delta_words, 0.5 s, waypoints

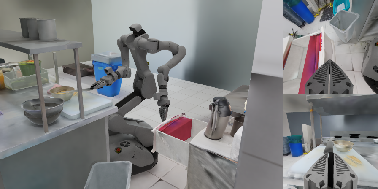R -357 583 1755, -59 13 -80, -81 -1 59, 21. L 168 838 1721, 1 84 -54, -69 40 61, 0. Base. Camera 683, 0 34 94, 100 0 0

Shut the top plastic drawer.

R right 1 down 42 near 34 tipaway 7 ccw 1 tipright 5 close 21 L right 12 down 6 near 14 tipleft 1 B500500500
